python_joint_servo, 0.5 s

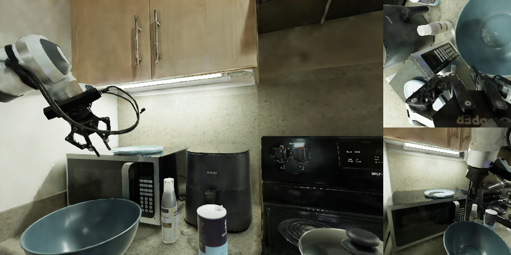R joints 10 -23 24 -138 -22 129 -4, 447 216 320, 42 -23 -87, -66 58 -48, 32. Camera 10 -272 391, 92 38 -1, 38 -92 -2
arm.servo_j([0.168, -0.401, 0.421, -2.401, -0.376, 2.254, -0.064])
arm.gripper.move(0.032)

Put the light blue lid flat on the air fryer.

arm.servo_j([0.165, -0.292, 0.447, -2.313, -0.547, 2.398, -0.205])
